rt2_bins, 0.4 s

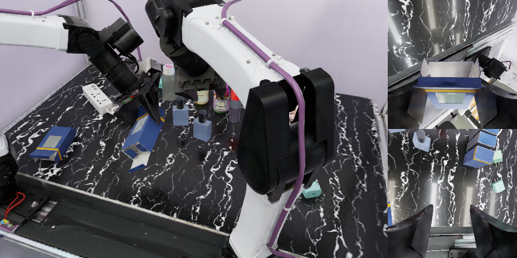R 257 -115 270, 70 -4 -71, 18 -96 23, 55. L 222 21 177, 11 -62 -78, 6 -78 62, 62. Camera -305 -324 651, 72 31 -63, 40 -92 0

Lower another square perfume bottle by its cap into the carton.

0 166 129 100 136 148 103 94 120 127 129 121 105 101 87
